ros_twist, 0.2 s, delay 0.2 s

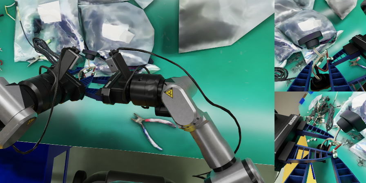R 337 162 166, 7 92 -38, 68 -32 -66, 45. L 370 168 171, 49 -42 -77, -52 -84 14, 35. Camera 181 -5 1040, 17 2 -98, 10 -100 0

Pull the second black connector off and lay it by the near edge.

right_twist: {linear: {x: 0.000, y: 0.002, z: -0.001}, angular: {x: 0.00, y: 0.00, z: 0.00}}
right_gripper: {position: 0.044}
left_twist: {linear: {x: 0.000, y: 0.000, z: 0.000}, angular: {x: 0.00, y: 0.00, z: 0.00}}
left_gripper: {position: 0.000}
